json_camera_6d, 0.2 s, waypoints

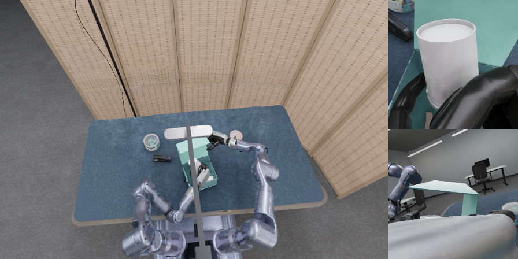R 60 80 1281, -94 24 -25, -34 -58 74, 103, tips -17 67 142, -21 155 144, -31 82 98, -43 82 79, -60 84 69. L 16 218 1284, -27 -35 90, 86 -50 6, 62, tips 1 78 136, 12 128 156, 20 80 98, 33 81 79, 48 86 68. Camera 1342, -2 -54 -84
{"right": {"position": [0.060, 0.080, 1.281], "rotation": [-0.031, -0.778, -0.628, -0.343, -0.582, 0.738], "gripper": 0.103, "thumb": [-0.017, 0.067, 0.142], "index": [-0.021, 0.155, 0.144], "middle": [-0.031, 0.082, 0.098], "ring": [-0.043, 0.082, 0.079], "little": [-0.060, 0.084, 0.069]}, "left": {"position": [0.016, 0.218, 1.284], "rotation": [-0.426, -0.793, -0.435, 0.864, -0.499, 0.064], "gripper": 0.062, "thumb": [0.001, 0.078, 0.136], "index": [0.012, 0.128, 0.156], "middle": [0.020, 0.080, 0.098], "ring": [0.033, 0.081, 0.079], "little": [0.048, 0.086, 0.068]}}

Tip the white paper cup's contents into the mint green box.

{"right": {"position": [0.061, 0.080, 1.281], "rotation": [-0.031, -0.777, -0.629, -0.341, -0.583, 0.737], "gripper": 0.103, "thumb": [-0.017, 0.067, 0.142], "index": [-0.021, 0.155, 0.144], "middle": [-0.031, 0.082, 0.098], "ring": [-0.043, 0.082, 0.079], "little": [-0.060, 0.084, 0.069]}, "left": {"position": [0.019, 0.220, 1.283], "rotation": [-0.361, -0.797, -0.484, 0.888, -0.452, 0.082], "gripper": 0.060, "thumb": [0.001, 0.078, 0.136], "index": [0.012, 0.128, 0.156], "middle": [0.020, 0.080, 0.098], "ring": [0.033, 0.081, 0.078], "little": [0.048, 0.086, 0.068]}}
